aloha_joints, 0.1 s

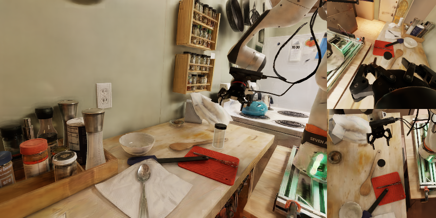R joints -9 -6 -18 -150 42 101 18, 319 24 177, -13 82 -56, 96 25 14, 88. Camera 64 762 323, 65 -72 -23, -73 -68 5
[-0.164, -0.107, -0.312, -2.611, 0.729, 1.766, 0.311, 1.00]

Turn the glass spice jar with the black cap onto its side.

[-0.180, 0.002, -0.334, -2.602, 0.823, 1.759, 0.304, 1.00]
